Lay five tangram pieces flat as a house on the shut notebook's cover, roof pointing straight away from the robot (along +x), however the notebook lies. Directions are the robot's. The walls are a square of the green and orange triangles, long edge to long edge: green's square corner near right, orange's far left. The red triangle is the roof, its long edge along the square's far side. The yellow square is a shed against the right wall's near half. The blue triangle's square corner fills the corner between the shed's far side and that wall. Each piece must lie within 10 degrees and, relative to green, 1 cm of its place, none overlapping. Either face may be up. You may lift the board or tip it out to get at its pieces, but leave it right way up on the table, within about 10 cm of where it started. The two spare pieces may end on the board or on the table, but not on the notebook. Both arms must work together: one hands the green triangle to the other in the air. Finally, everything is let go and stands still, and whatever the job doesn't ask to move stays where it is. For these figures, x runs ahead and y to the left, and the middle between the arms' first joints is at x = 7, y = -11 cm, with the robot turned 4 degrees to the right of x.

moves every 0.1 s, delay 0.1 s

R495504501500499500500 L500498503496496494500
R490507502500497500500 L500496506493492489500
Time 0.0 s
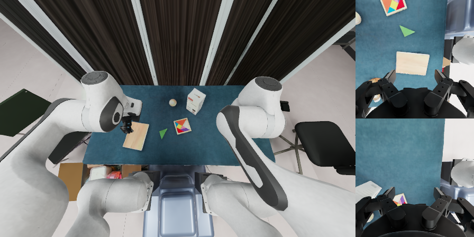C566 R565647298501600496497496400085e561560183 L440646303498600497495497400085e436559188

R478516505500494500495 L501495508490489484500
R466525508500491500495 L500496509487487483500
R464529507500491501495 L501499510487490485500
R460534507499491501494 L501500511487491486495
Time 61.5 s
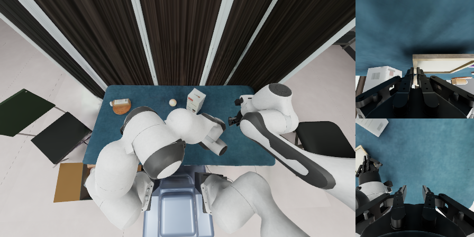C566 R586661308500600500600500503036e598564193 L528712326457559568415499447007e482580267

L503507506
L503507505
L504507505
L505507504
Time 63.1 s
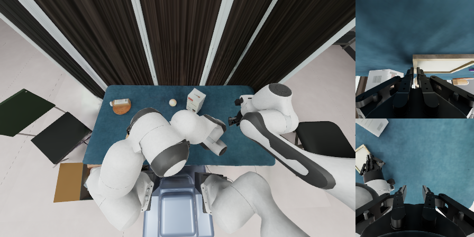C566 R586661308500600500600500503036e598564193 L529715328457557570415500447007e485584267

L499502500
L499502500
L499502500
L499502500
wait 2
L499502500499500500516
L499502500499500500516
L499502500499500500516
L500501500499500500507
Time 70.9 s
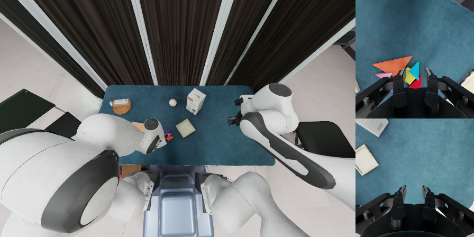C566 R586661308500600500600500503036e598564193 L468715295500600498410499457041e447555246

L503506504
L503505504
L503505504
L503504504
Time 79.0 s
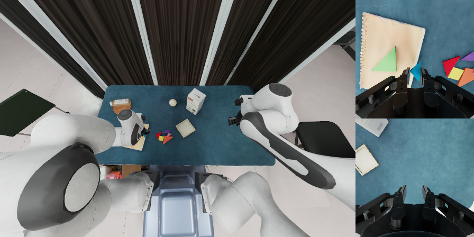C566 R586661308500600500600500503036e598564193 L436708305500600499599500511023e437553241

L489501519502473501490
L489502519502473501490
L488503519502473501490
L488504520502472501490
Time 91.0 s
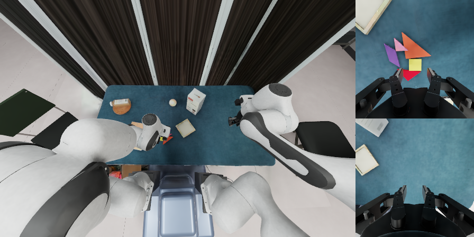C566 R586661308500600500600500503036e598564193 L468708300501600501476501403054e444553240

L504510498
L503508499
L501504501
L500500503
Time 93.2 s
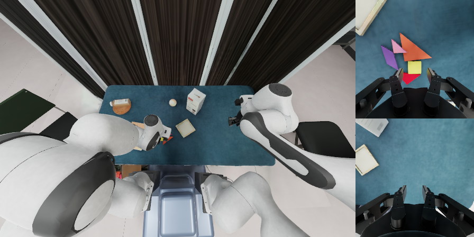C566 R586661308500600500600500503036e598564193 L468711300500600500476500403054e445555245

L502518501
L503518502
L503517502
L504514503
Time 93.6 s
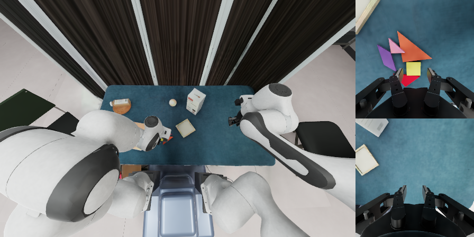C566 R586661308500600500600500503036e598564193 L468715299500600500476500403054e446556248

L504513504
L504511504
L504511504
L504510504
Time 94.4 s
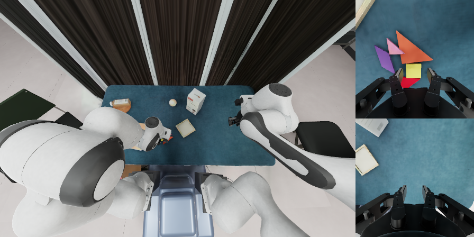C566 R586661308500600500600500503036e598564193 L468717299500600499476499403054e447557252

L504510503
L504510504
L504510504
L504509504
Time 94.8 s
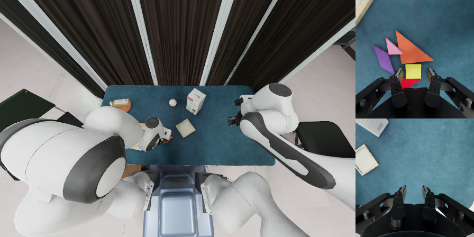C566 R586661308500600500600500503036e598564193 L468718299500600499476499403054e447557253

L503509503
L503508503
L503507503
L503507502
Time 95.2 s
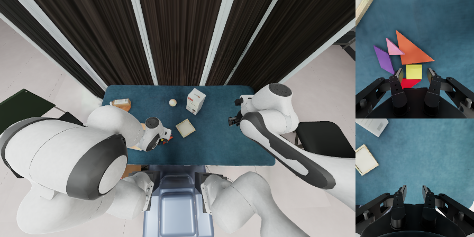C566 R586661308500600500600500503036e598564193 L468719300500600500476500403054e448558254

L502505502
L502504501
L502504501
L502504501
L502504501
L502504501
L502504501
L502504501
L502504501
L502504501
L502504501
L502500501
L502496501
L502496501
L502496501
L502496501
L502496501
L502496501500500500460
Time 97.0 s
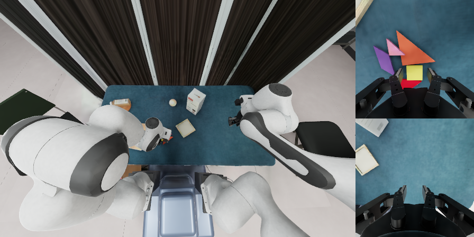C566 R586661308500600500600500503036e598564193 L468719300500600500476500403054e448558254

L502496501500500500460
L502496501500500500460
L500500500500500500460
L500500500500500500467
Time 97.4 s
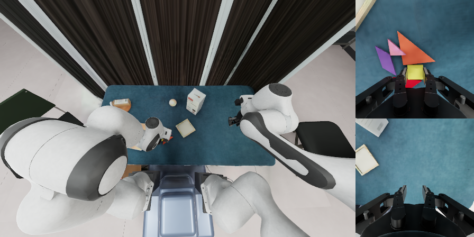C566 R586661308500600500600500503036e598564193 L469718300500600501476501403033e448558253

L500500500500500500467
L500500500500500500467
hold
L498489500
L496478500500499500490
L485460501500495500490
L473442501500492500490
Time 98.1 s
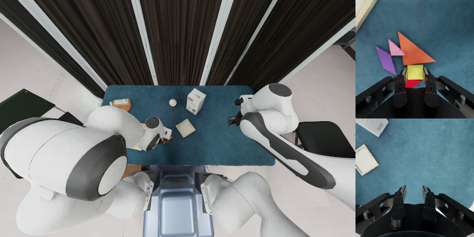C566 R586661308500600500600500503036e598564193 L468717301500600500478500403033e446556250

L460442502500491500490
L452448500501492499490
L447460495501492499490
L445476490500492498490
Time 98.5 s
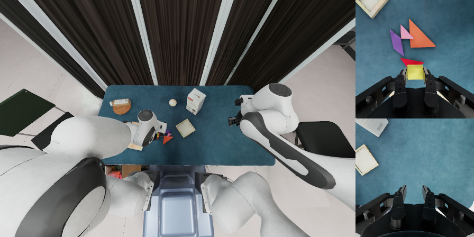C566 R586661308500600500600500503036e598564193 L457704305499600501487500401033e441553237

L446486489500492498490
L448492489499493498490
L463494489499496499490
L466495491500497499490
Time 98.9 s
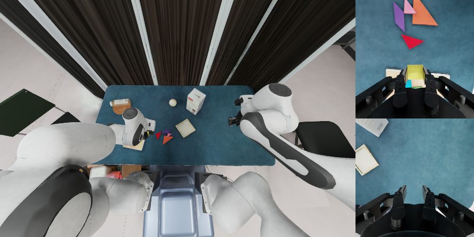C566 R586661308500600500600500503036e598564193 L442702306500600500496500400033e437552232

L470495491500497499490
L469496492500497500490
L471497492
L475497493500499500490
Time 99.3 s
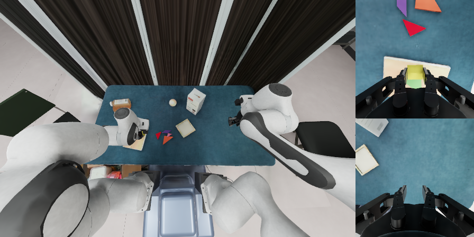C566 R586661308500600500600500503036e598564193 L434702306500600500501500400033e435552232

L483497493
L486498494
L488499495500501499490
L487500495
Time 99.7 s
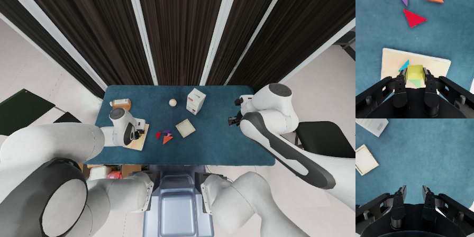C566 R586661308500600500600500503036e598564193 L430702305500600500503500400033e435552232

L487501496500500499490
L487501496
L487502497
L490502498
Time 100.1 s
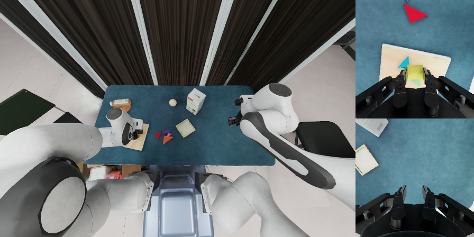C566 R586661308500600500600500503036e598564193 L427702305500600500505500400033e434552232

L492502498
L495501498
L496501498
L496500498
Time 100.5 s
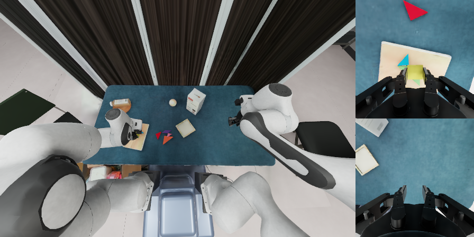C566 R586661308500600500600500503036e598564193 L426702305500600500505500400033e434552232

L496500499
L497500499
hold
hold
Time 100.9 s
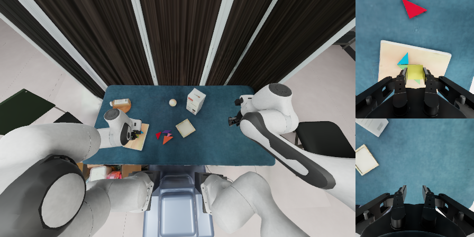C566 R586661308500600500600500503036e598564193 L424702305500600500503500400033e434552232

L502500500
L503500500
L502500500
L502500499
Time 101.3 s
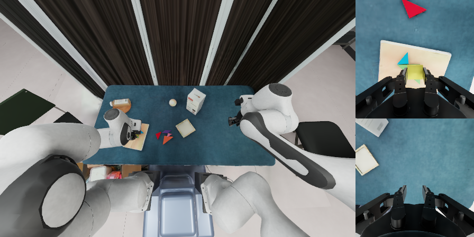C566 R586661308500600500600500503036e598564193 L425702305501600500503500400033e434552232

L501500499
hold
hold
L505506499
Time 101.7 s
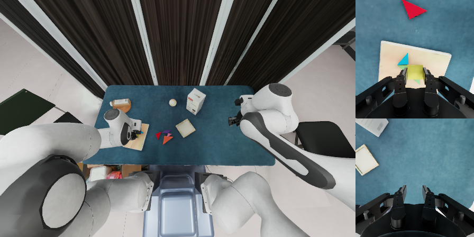C566 R586661308500600500600500503036e598564193 L425702305501600500503500400033e434552233

L511512500
L515517500
L517519499
L516517499
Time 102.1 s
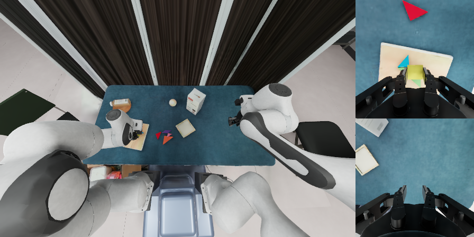C566 R586661308500600500600500503036e598564193 L427705305501600501503501400033e434552236

L512515499
L508513500
L506511501
L505508501
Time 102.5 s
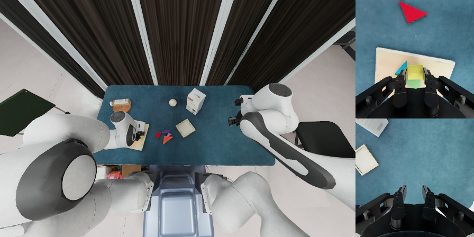C566 R586661308500600500600500503036e598564193 L429710304501600500503500400033e435553242

L505507501
L504507502
L504506503
L504505503
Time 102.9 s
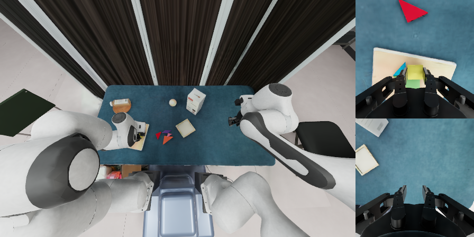C566 R586661308500600500600500503036e598564193 L429712304501600500504500400033e435554245

L504504503
L504503504
L504502504
L504502504
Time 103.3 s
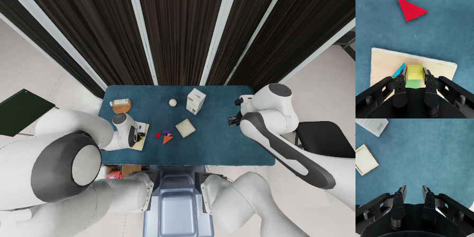C566 R586661308500600500600500503036e598564193 L429713304501600500504500400033e435555246

L504501504
L504501504
L504501504
L504500504
L503500504
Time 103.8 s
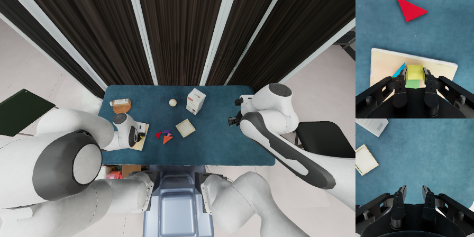C566 R586661308500600500600500503036e598564193 L430713304501600500504500400033e435555247

L502500503
hold
hold
L498500499
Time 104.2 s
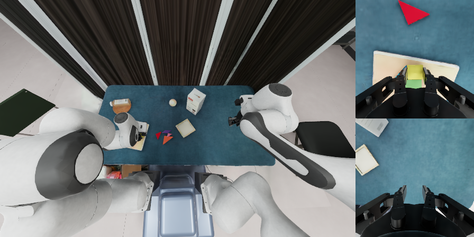C566 R586661308500600500600500503036e598564193 L431713305501600500503500400033e436555247

hold
hold
hold
hold
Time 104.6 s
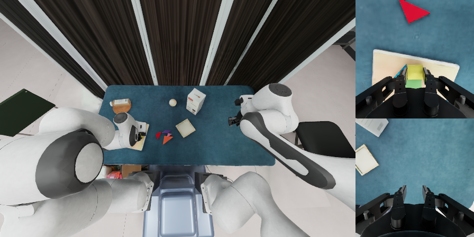C566 R586661308500600500600500503036e598564193 L430713305501600500503500400033e436555248

hold
L501500499
L502500499
L502500499
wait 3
L500500498500499500514
L500500498500499500514
L500500498500500500514
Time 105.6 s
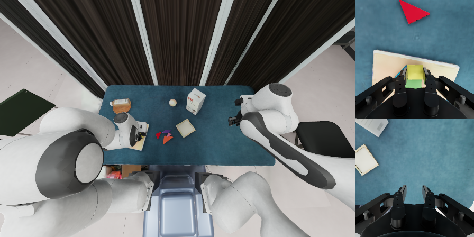C566 R586661308500600500600500503036e598564193 L430713305501600500504500400036e436555248

L500500498500500500511
hold
hold
hold
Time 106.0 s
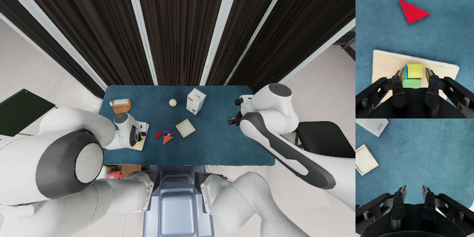C566 R586661308500600500600500503036e598564193 L430713305501600500504500400047e436555248

hold
hold
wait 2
L505490501500498501500
L510481500500496500500
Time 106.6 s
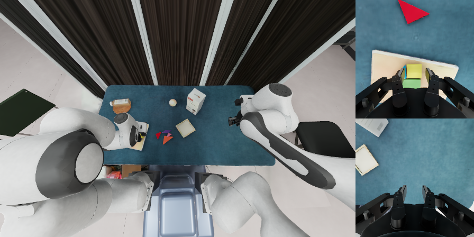C566 R586661308500600500600500503036e598564193 L430713304501600500504500400047e436555247

L524479499500492500506
L536477496500489500506
L539479495500488500506
L544483492500487500507
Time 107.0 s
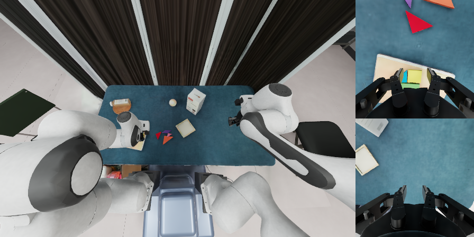C566 R586661308500600500600500503036e598564193 L439710305501600500516500401053e437554244

L544487491500485500507
L542490491499485501507
L544492491499484501507
L544493492499483501506
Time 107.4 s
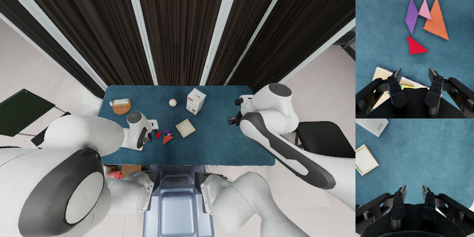C566 R586661308500600500600500503036e598564193 L451709304501600501530501404060e440553241

L544493493499483500506
L542495495499484500500
L537497498499486500500
L532499500499488500500
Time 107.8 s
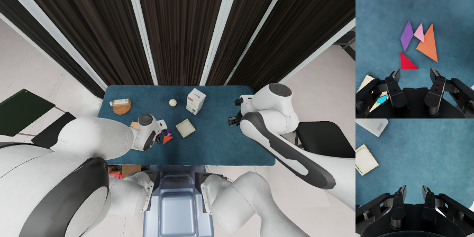C566 R586661308500600500600500503036e598564193 L465708300501600501547501412066e444553240

L526501501499489500500
L521503502498491500500
L518505503498493501500
L515506503498495501500
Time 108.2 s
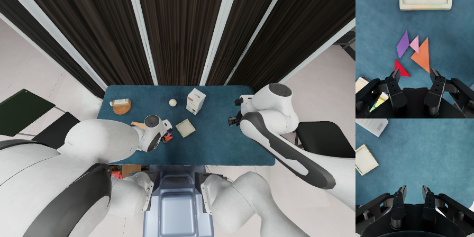C566 R586661308500600500600500503036e598564193 L472708300501600502556501417066e445553240

L514507504498496501500
L512507504498497501500
L512507504498497501500
L512507504
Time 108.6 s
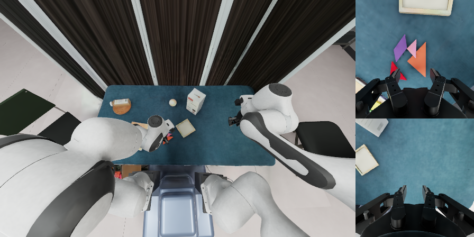C566 R586661308500600500600500503036e598564193 L475709299501600501560501420066e446554241

L510506505
L508505505
L505504505
L504503505
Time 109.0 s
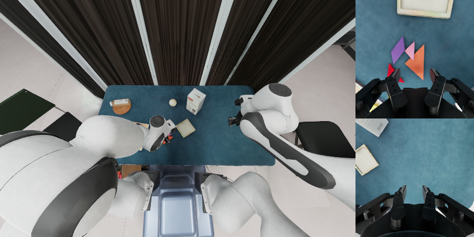C566 R586661308500600500600500503036e598564193 L476710299500600500561500421066e447554243

L504502505
L504502506
L503502505
L502502504
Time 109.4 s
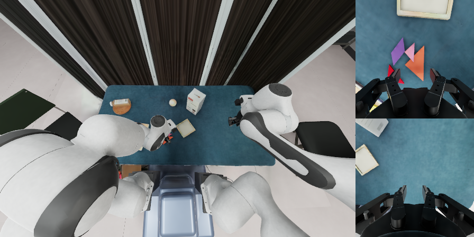C566 R586661308500600500600500503036e598564193 L477711300500600501561500421066e447555244

L500501502
hold
L497499499
L497499499
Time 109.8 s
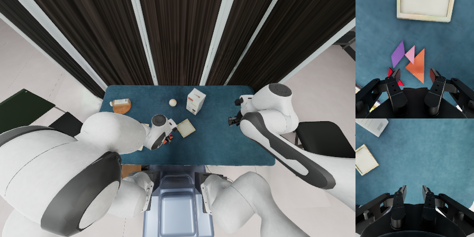C566 R586661308500600500600500503036e598564193 L478711300500600500561500420066e448555246

L497499499
L497498499
L497498500
L498498500
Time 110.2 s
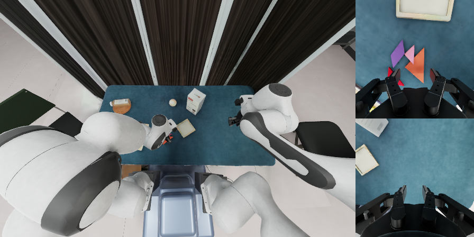C566 R586661308500600500600500503036e598564193 L478711300500600500561500420066e448555246

L498498501
L498498500
L499498500
L499498500
L499498500
L499504501
L499509501
L499509501501499499500
L501513500
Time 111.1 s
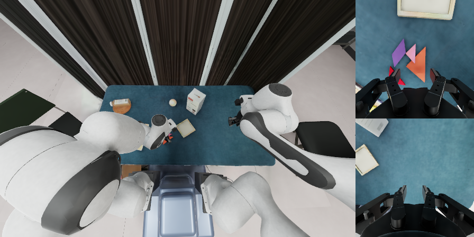C566 R586661308500600500600500503036e598564193 L477711301499600500560500420066e447555246

L502516500
L503519499
L504517498
L505517498
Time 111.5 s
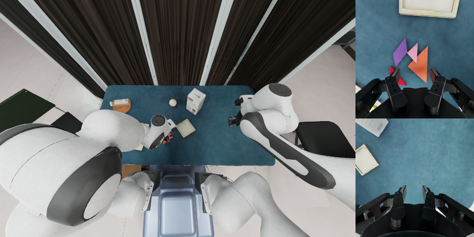C566 R586661308500600500600500503036e598564193 L476713301499600500561501420066e447556248

L506516499
L507515500
L507514500
L508512500
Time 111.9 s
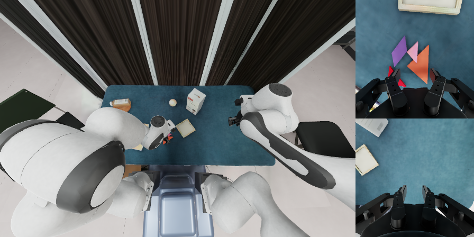C566 R586661308500600500600500503036e598564193 L475716300499600500561501421066e448557251

L508511501
L509510501
L509510501
L508510501
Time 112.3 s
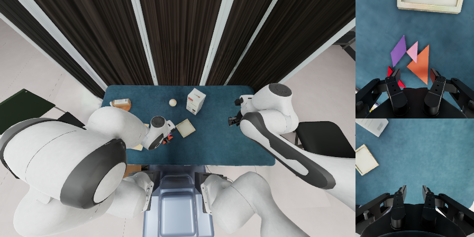C566 R586661308500600500600500503036e598564193 L475716300499600500561500421066e448557252

L508509501
L508509501
L508509502
L507508501
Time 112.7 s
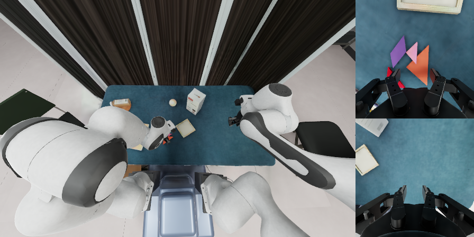C566 R586661308500600500600500503036e598564193 L476717300500600500561500421066e449558253

L505507501
L503504501
hold
L499498501
